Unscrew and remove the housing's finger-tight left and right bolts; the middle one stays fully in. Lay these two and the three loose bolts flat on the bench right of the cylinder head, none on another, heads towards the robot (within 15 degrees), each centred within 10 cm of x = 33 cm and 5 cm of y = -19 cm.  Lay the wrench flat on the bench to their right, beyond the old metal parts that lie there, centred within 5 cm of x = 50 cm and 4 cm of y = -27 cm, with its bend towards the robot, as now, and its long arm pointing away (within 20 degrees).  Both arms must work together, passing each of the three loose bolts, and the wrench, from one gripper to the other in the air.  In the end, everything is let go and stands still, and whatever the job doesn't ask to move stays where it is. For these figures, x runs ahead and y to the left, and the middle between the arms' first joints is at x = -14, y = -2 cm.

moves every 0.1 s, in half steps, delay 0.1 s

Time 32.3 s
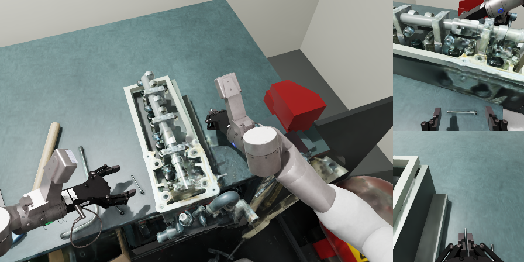C558 R511664369465556575591501541004e597659282 L459660315572546551560496420070e407633199

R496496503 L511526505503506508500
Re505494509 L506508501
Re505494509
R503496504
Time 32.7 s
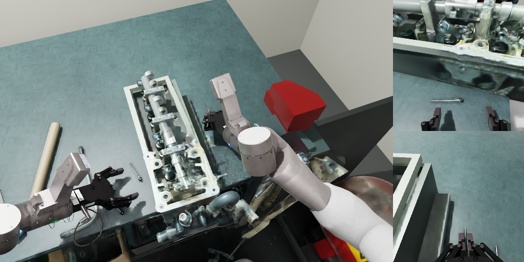C558 R510664369466556575591501541004e596659283 L460665316571550549557500418070e407634201

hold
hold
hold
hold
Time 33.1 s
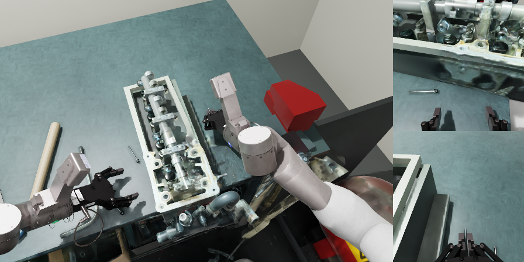C558 R510664369466556576591500541004e596658283 L460665316571550549557500418070e407634201

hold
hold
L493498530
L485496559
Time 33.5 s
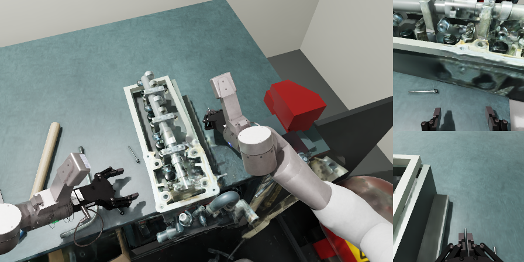C558 R510664369466556576591500541004e596658283 L460665317571550549557500418070e407635203

L474484587500496500500
L467476602
L482492580
L498512555
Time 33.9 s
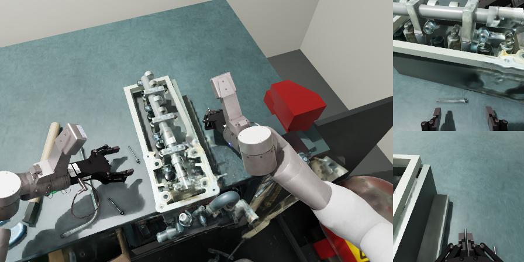C558 R510664369466556576591500541004e596658283 L455663333571550550558500418070e409638216

L507516523
L504506506
hold
hold
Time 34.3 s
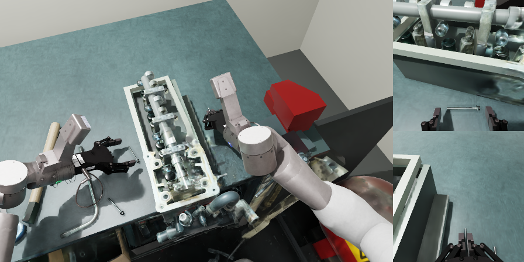C558 R510664369466556576591500541004e596658283 L455665338571550550558500419070e411639222

hold
R500510500 L514510509
R500518500 L527520517500506500500
R501524498 L526524515
R501524498 L514524509
R501524498 L503518504
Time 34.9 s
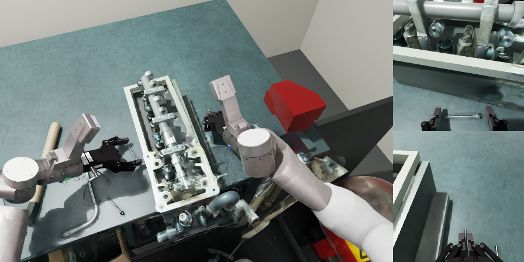C558 R510667369466556576591501541004e597658283 L459669340572550548556500417070e413640225

R501524498 L502512501
R501516498501500498514 L500506500500500500479
R501508498501500498513 L500504500500500500480
R500502500500500500510 L500504500500500500487
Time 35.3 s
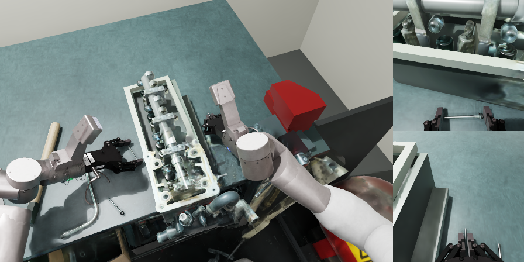C558 R510670369466555576591500541009e598658282 L459670340572550548556500417061e414641226

L501504498500500500491
L501504498499500502491e495494497
L501504498497498501491e495494497
hold
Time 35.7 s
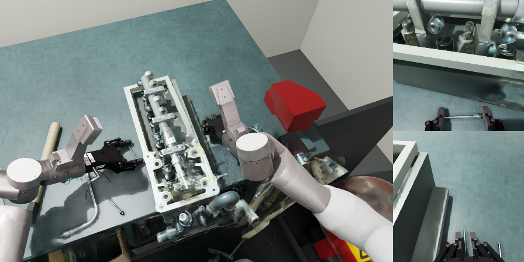C558 R510670369466556576591500541014e598658282 L460670341572550549556500417059e413640226

hold
hold
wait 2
R499478497498498504508 L498480499500500500490
R500456496497496507508 L498458499
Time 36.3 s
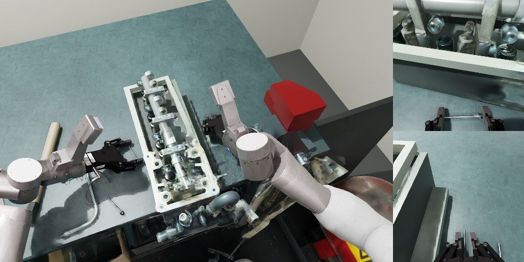C558 R510670369466556576591501541015e599658282 L460670340572550548556500417059e413640225

R501444485490490531506 L493418492512508497490
R501444474482484551500 L489388486524514491490
R512450470480482557500 L485376484528516491490
R513450468479482559500 L489372481531516490490
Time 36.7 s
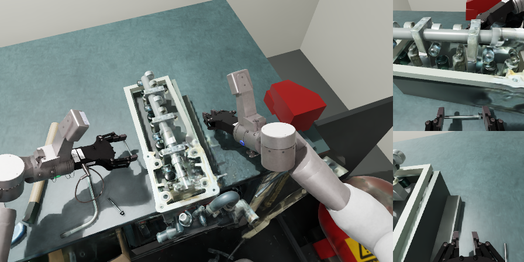C558 R508659365444551566583528548020e604658279 L459656337576544547551504414059e410637224

R513448468477482558500 L517376493533512491490
R513446468478482556500 L544390501532510493490e494488504
R509438471479482554500 L574408508528508493490e501496512
R508438473478482551500e494516466 L582426514524504496490
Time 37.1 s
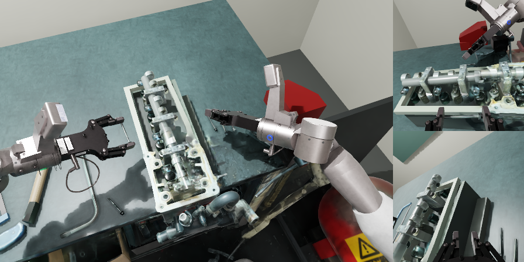C558 R509646357417530548554567551020e613657271 L464635336582530548544519412059e409635224

R507428472478482551500e482520474 L592440515520502494490
R503420470477482553500 L596446517520500494490
R501416470478482551500 L598454518518500495490
R499412469478480551500 L602456518518502495490
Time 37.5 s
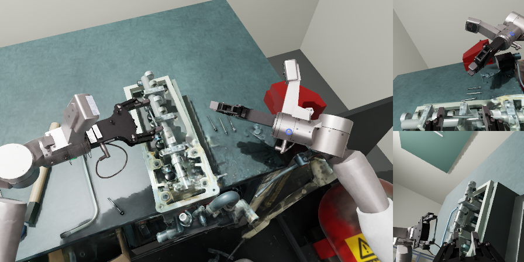C558 R509630350405502533517588543020e610660266 L481625340583521552545529416059e413638228

R499428475484484543500 L600456519518502495490
R500442482487488536500 L600452519518500495490
R499468488491494518500 L582458514513500495490e543524540
R499490497 L568464510512502494490e539520534
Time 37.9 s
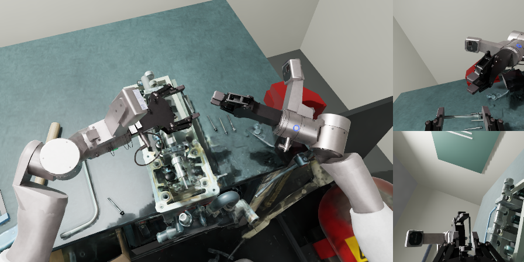C558 R509617346405478524487593533020e606663264 L500619344583514554547537420059e419642236

R498496499 L535474506509500495490
L513486500
L500488500
L500490500
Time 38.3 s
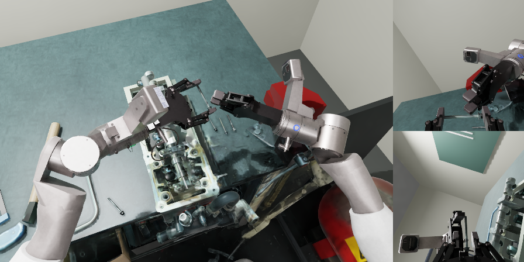C558 R509617346405478524486594532020e606663264 L506616345583511555547539421059e423644239

L498490499
L498492499
L500494500
L500496500
hold
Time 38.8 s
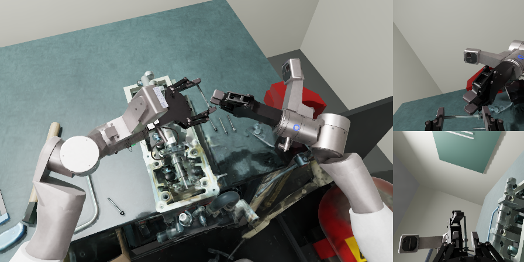C558 R509617346405478524486594532020e605663265 L506615345583510555547540421059e423644239

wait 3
R481496507502498501500
R462492515503496499500
R456490517
R463490513
R479494508502500501479
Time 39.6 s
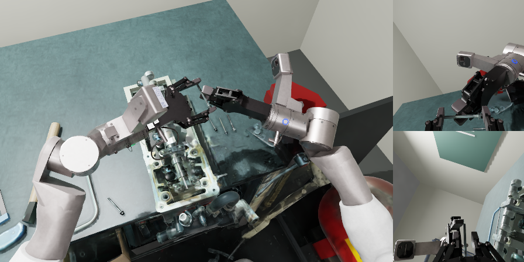C558 R503615348405478522486593533020e602663269 L506615345583510555547540421059e423644239

R494498504502500501479
R501502503500500500488
hold
hold
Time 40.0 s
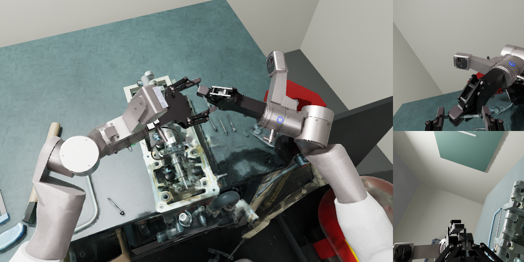C558 R501614348405477521485593534004e600663271 L506615345583510555547540421059e423644239

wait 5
L499500502500500500514
L499500502500500500512
L500500500500500500509
hold
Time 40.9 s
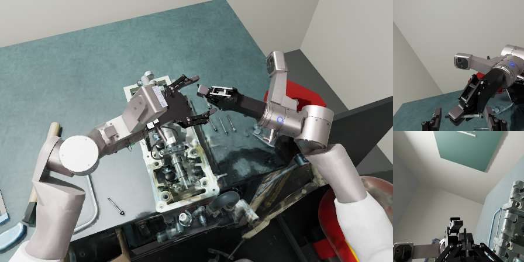C558 R501615349405477522485593533004e600663271 L506615345583510555547540421069e423644239

hold
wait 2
L482500487
L463500476497500501500
R508522502506508483497 L438518462488490501500
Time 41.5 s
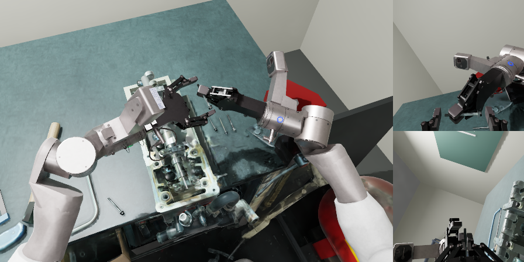C558 R501615348405477522485593534004e601663271 L504615344583510555547540421070e422644237

R516544503512514466497 L427536452482482500500
R528564502517520450497 L417550443475480501500
R532578502521526441497 L410556437472478502500
R535582501524526436497 L406556437472476502460e475492390
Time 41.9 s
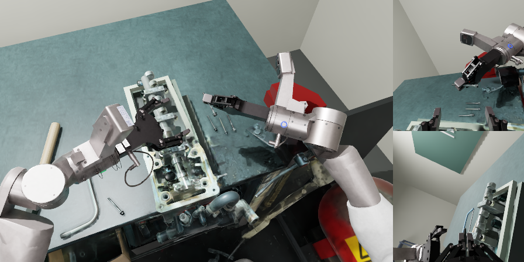C558 R505625350405502532516589542004e607661270 L489621334576518562556529422070e415643221

R534582498522524435497 L407558436472476502460e482488389
R532580498523524438497 L407558434472476502466
R530580497523524438497 L407560434472476502486
R530580492520524439497 L413562436475478501495
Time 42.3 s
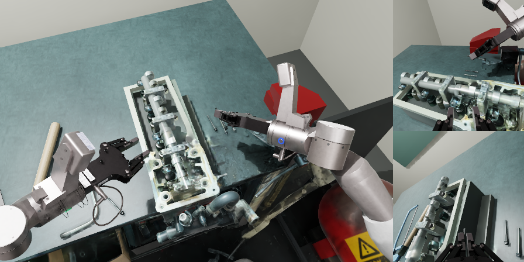C558 R513643352424536554563562547004e615657268 L470632321565531569568515429027e410639200

R530574492519522441497 L415564437477480502500
R531566490518522444497 L423564439479484503500
R534562489519520445497e470518499 L429562440481486502500
R531548481514516456497e471522486 L436566439487492500500e534500430
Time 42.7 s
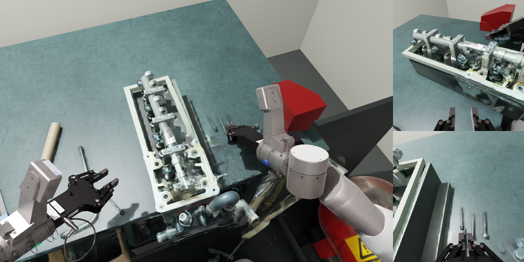C558 R523658352457554573590521538004e614657270 L454643309555542572577506437025e410631182

R531538477509514467497 L439570438489494499500e543510434
R516520485504506482497 L442572439490494498500
R498510490 L446572441492496498500
R495502497e484514483 L469564468492494498500
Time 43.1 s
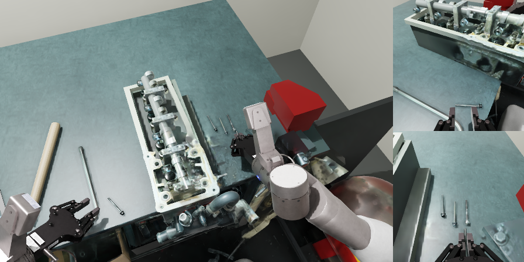C558 R528664350475556579595499531004e611659268 L443656297553547570579503439025e417632170

R496502498e481516480 L489558495491492500500
R497504496 L503532504496496500500
L502512501
hold
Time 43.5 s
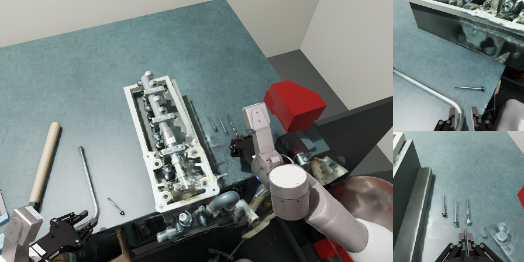C558 R528664350474556579595500531004e609661266 L440665295551550570581500441025e419632167

hold
R500508500 L502512510500502500500
R500516500 L504522520500504500500
R500522500 L504524515
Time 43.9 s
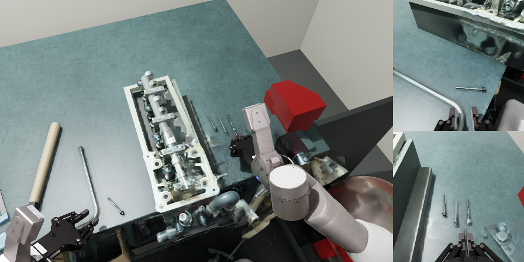C558 R528665350474556579595500531004e609661265 L441666296551550570580500441025e419632168

R501524498e498506481 L502524510
R501524498e497508479 L501516503
R501524498 L500510500
R502514501499502502514 L500504500500500500476
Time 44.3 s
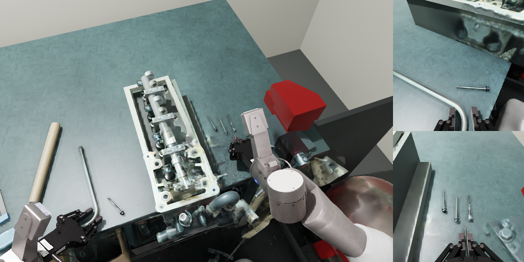C558 R528669349474556579595500531004e610662263 L441670298552550569580500440025e417633170

R500506500500500500513 L500502500498500499476
R501504498500500500510 L500500500500500500487
L500500500500500500490
L500500500500500500490
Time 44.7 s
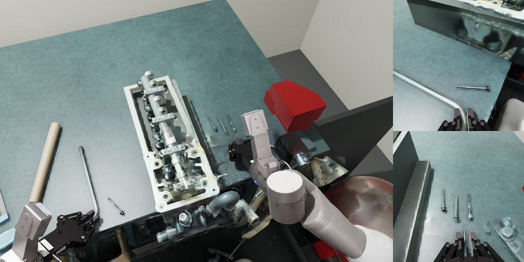C558 R528670349474556579595501531014e610662262 L441671298552550569580500440011e417633170

L500500500500500500490
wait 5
R497476501500500500512 L503476504
R495452502500498500512 L505452504
R473416509505494509508 L529428527506502505490
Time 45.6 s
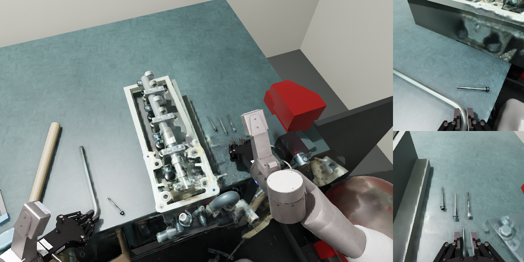C558 R528668349474557578595499531020e609662263 L441668298552550569580499440011e416632171

R457398515508490515500 L553416547510502507490
R448384517510488520500 L571406560512502508490
R444382520512488521500e439504549 L574404564514502509491
R446386521512488521500 L579404566515502510491
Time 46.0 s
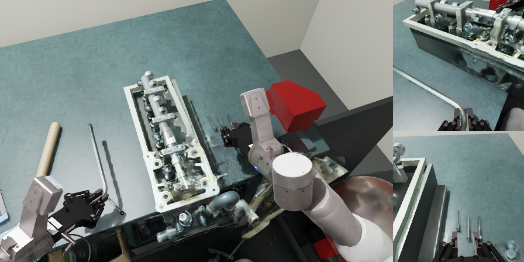C558 R520650351464550578592507538024e600663269 L451653308549549572581505441011e412633179

R446394521510488520500 L582406565515502510491e491542608
R449400522508488520500 L586410565518504509491e504550622
R447402523508486521500e478468569 L590414567520502509491
R447402523509486522500e492460572 L590430563520500509491
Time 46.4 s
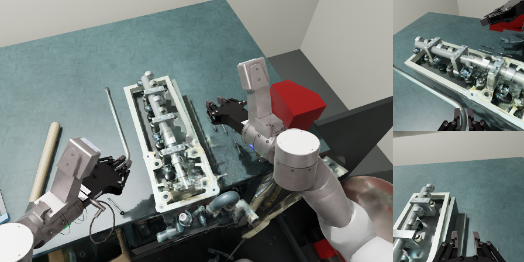C558 R509630355450540577586517548024e590662279 L465637321545546577581516443011e411640200

R452402526511488519500 L593440560522502510491
R457420520508490515500 L597458557521500512491
R464434514507492514500e496466545 L599470558521498512491
R480464506503496508500e515472534 L603480553523500513491e546510590
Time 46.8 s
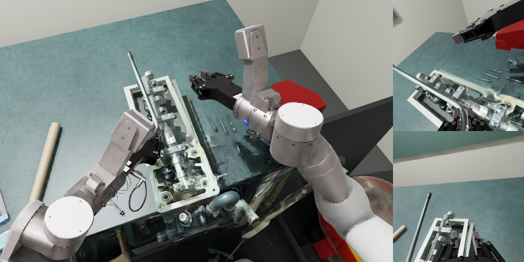C558 R500614359439529574580524555024e587655290 L482628334540538584580531448010e418647222

R496486505 L602484555523498513491e546506584
L587490546519498511491
L574492535515500510491
Re516490508 L540494519508500506491
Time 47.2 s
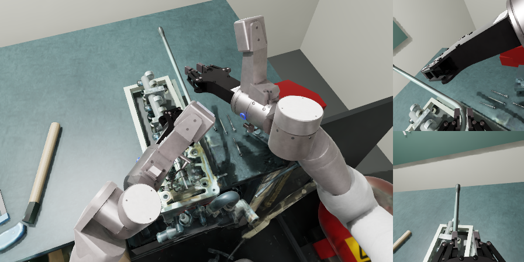C558 R498611360438527574579525556024e589652294 L500625344535528589578544456010e427649237

Re516490508 L515496505
L499494502
L499496502
L499496502
